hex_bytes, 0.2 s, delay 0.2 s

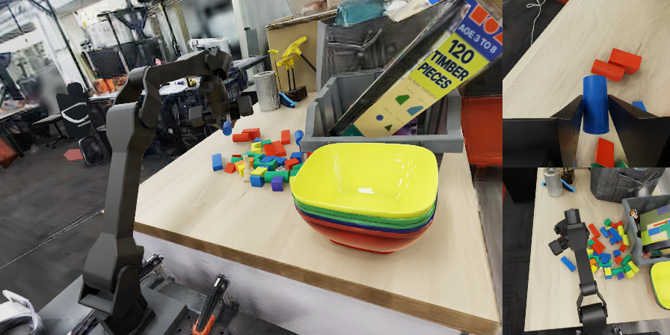R -137 263 817, -4 85 53, 100 1 5, 25. Camera 353, -10 46 88, 98 21 0

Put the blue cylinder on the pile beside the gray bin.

7CE8807C07EB806808D4E
